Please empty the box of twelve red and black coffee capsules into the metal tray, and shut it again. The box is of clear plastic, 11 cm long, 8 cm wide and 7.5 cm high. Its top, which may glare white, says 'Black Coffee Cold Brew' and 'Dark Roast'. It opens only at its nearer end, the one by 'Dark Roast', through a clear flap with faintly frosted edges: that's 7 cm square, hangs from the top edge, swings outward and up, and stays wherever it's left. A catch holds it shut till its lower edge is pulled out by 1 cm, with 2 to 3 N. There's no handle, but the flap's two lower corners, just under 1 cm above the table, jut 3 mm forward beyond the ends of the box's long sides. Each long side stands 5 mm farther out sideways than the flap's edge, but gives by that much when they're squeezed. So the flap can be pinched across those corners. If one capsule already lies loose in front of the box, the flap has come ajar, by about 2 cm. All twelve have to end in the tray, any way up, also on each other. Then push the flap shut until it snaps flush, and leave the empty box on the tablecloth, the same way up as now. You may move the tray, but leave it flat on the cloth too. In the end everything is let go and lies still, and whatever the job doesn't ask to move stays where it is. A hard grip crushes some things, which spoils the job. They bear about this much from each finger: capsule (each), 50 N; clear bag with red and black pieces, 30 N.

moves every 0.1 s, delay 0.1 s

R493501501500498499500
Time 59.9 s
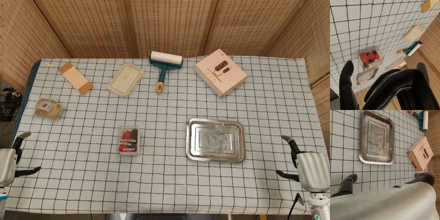C568 R597666275462577551505447585106e614599196 L389667277553567552480450585103e377599198

R485502503500495497500
R473504505500491495500
R465505506499488494500
R467504505499489495500
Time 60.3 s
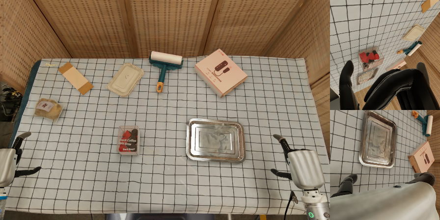C568 R588667276463580547492447585106e614599199 L389667277553567552480450585103e377599198

R468504506500489494500
R466505506500489494500
R466505505499489495500
R466505505499489494500
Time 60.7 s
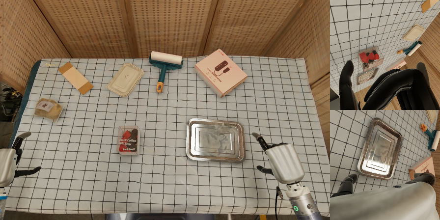C568 R577669279463583542477449583106e613600204 L389667277553567552480450585103e377599198

R465505506500488493500
R465504506500488494500
R465505506499489494500
R463505506499488493500
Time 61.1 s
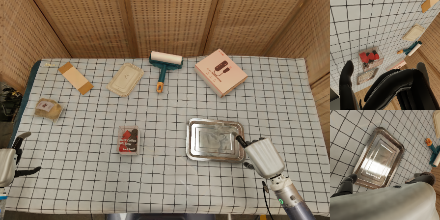C568 R564670281466587536459452578106e611599211 L389667277553567552480450585103e377599198

R464504506499488494500
R465504506500488494500
R464504506500488493500
R464504506500489494500
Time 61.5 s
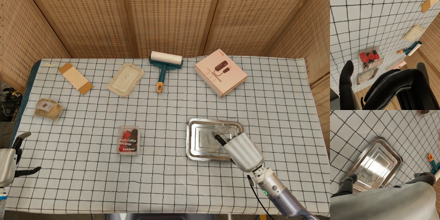C568 R550672284469590530443457570106e608598219 L389667277553567552480450585103e377599198

R465504507500489494500
R464505506499488493500
R465504506499488493500
R465504506500489494500
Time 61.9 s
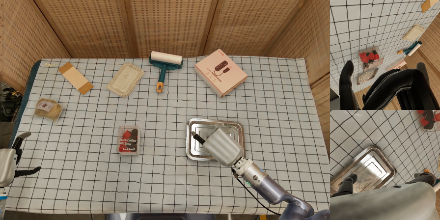C568 R536674286474593525428464559106e603596227 L389667277553567552480450585103e377599198

R464504507500489493500
R467504506500489494500
R468503507500489494500
R466505506500488493500
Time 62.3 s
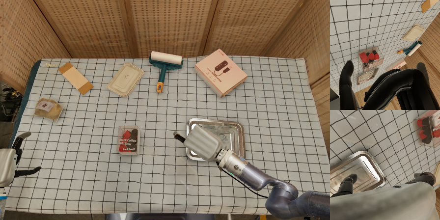C568 R521676289480596520416472546106e595594237 L389667277553567552480450585103e377599198

R465504506500488493500
R465504506500488493500
R464504507500488493500
R465504506501488493500
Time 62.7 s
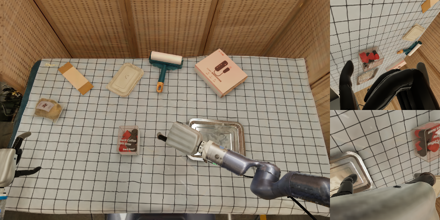C568 R507678292486598517407481532106e585591245 L389667277553567552480450585103e377599198

R465505505501488492500
R464506505500488492500
R465504506500488493500
R466505506501488493500
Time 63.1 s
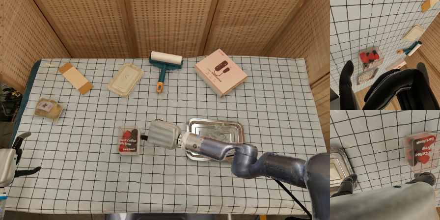C568 R494679295492599514402489519106e572589251 L389667277553567552480450585103e377599198

R465506506502488492500
R467506504501489493500
R467507502501491495500
R469509501502493497500
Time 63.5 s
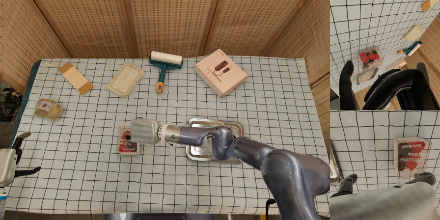C568 R479682298499599514400499504106e554589255 L389667277553567552480450585103e377599198

R475508499501495498500
R481508499
R484507499
R486507498
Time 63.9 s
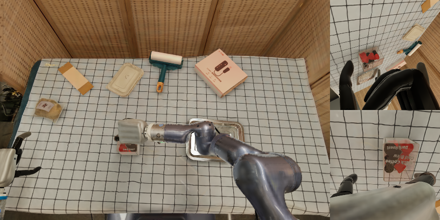C568 R470685297500599515400501499106e546593255 L389667277553567552480450585103e377599198

R488505500
R490504500
R493503500
R493502500
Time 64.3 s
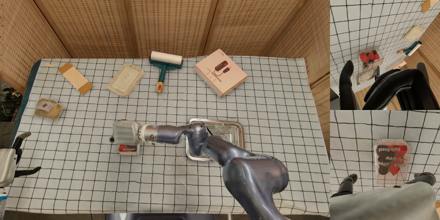C568 R467687297500599515400500499106e542595255 L389667277553567552480450585103e377599198

R493502500
R493503499
R494503500
R496502500
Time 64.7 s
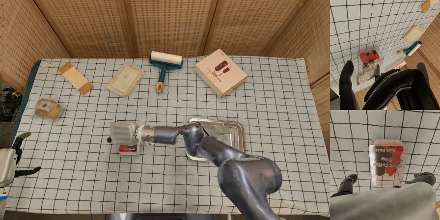C568 R464688297500599515400500499106e540597254 L389667277553567552480450585103e377599198

hold
hold
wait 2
R500507500
R500513500
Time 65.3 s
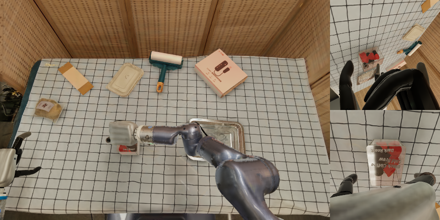C568 R464688298500599515400500499106e540598254 L389667277553567552480450585103e377599198

R501522498
R501527498
R501525497
R500520497
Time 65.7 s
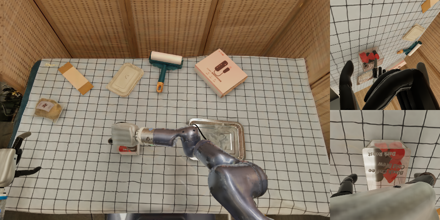C568 R464698298501599515400501500106e538606252 L389667277553567552480450585103e377599198

R500510498500500500460
R501504498500500500460
R500500499499501500460
R500500501500501500460
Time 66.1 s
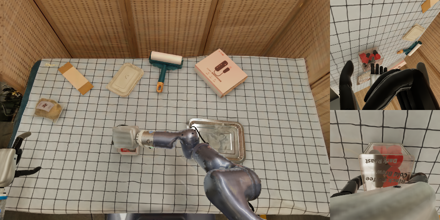C568 R464700297501599515400501499069e537610251 L389667277553567552480450585103e377599198

R500500501500500500460
R500500500500500500460
hold
R501496500497501500490
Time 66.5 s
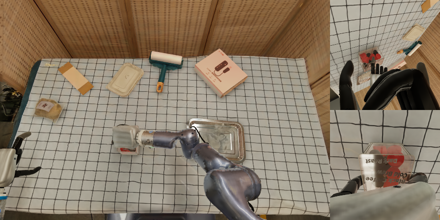C568 R464700297501599515400501500068e537609251 L389667277553567552480450585103e377599198

R503493501495503501490
R505484502492505501490
R506477501487508501490
R507473505488510501490
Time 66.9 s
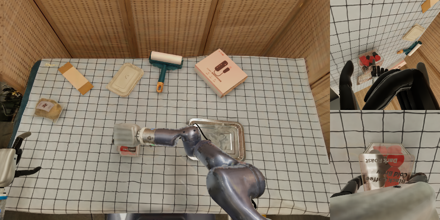C568 R465695296500600500400500508068e538604253 L389667277553567552480450585103e377599198

R509475505488510501490
R513482503490513502490 L508501502499501498500
R517487505495515503490 L516502505498502496500
R518493502495516503490 L527503508497503494500
